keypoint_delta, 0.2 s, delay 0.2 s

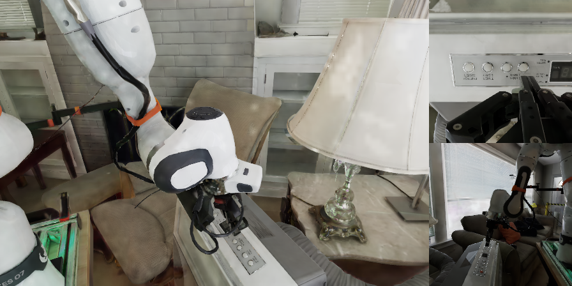R 42 495 470, 19 98 9, -44 0 90, 0. Camera 793, -1 46 89, 100 2 0

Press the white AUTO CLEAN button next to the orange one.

R461499557494502502498502493
